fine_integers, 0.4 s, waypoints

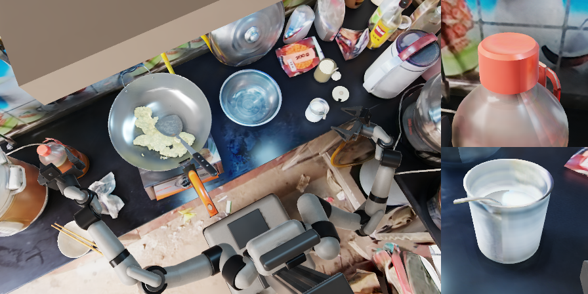R 308 -459 69, 81 51 -29, 54 -84 1, 89. L 594 543 204, 98 15 -12, 15 -99 1, 88. Camera 127 155 1231, 24 -12 -96, -45 -89 0
30782,-45899,6909,-21988,-6514,-16330,8862,59442,54320,20379,-22779,-1805,-20223,8832

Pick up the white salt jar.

30760,-45921,6907,-21981,-6497,-16338,9000,56323,54025,19442,-22967,-1805,-19872,8996
